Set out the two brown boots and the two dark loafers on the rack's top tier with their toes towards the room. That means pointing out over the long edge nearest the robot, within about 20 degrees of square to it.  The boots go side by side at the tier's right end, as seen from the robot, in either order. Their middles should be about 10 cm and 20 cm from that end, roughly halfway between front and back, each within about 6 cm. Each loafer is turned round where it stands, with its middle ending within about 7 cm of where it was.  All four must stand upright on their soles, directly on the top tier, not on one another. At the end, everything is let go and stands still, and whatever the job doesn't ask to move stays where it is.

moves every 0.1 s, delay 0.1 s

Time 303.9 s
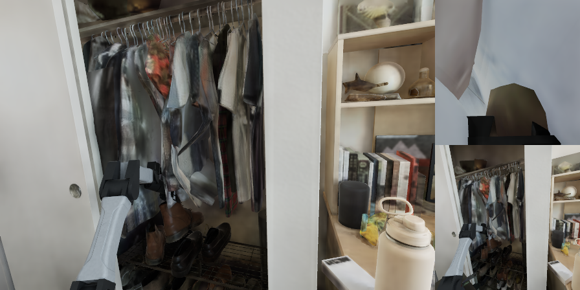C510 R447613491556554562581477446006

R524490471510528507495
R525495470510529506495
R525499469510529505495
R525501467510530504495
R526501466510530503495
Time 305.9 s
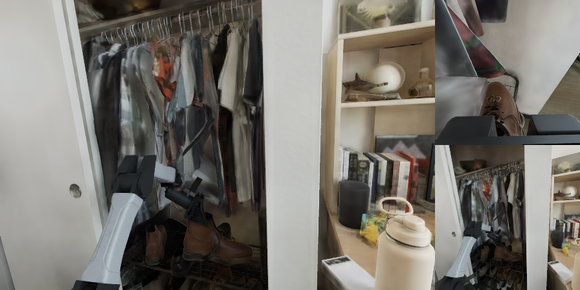C510 R482622444582555484481499402006

R510538494499511495495
R508532498499510495495
R508530500499509495495
R507531498498508495495
R506530495497506496495
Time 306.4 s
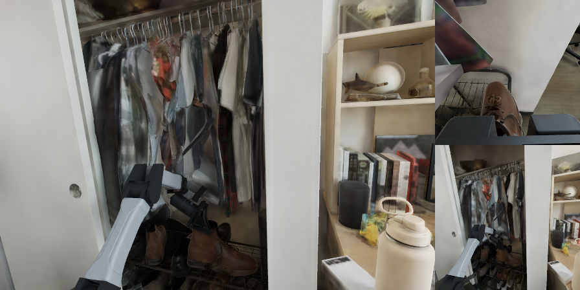C510 R484630445580555476470503405006

R506529493496505496495
R505527492495505497495
R505527492495505497495
R505527493495505497495
R505526493495504497495
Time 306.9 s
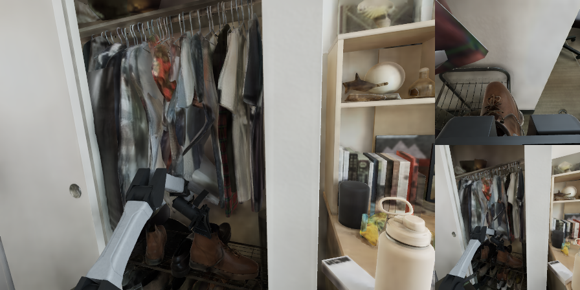C510 R485634445579555473465504406006

R504524492494503497495
R503521492494502497495
R503519491494502497495
R503519491494501496495
R503519491494501496495
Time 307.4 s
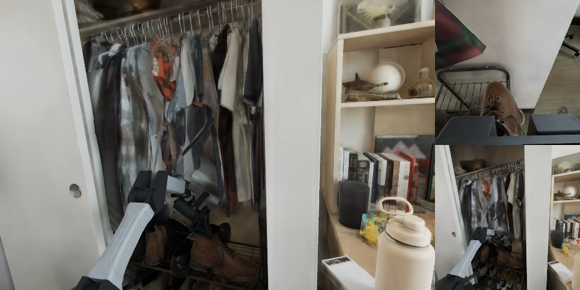C510 R485635445578555472463505407006

R503519490493501497495
R503517491493501497495
R502513493495500497495
R502506497498500498495
R502499500
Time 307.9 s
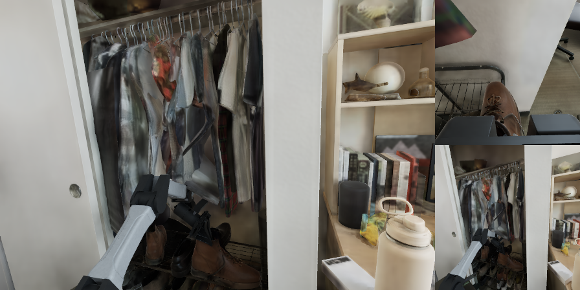C510 R486640443579553468462500407006

R502498500
hold
hold
hold
hold
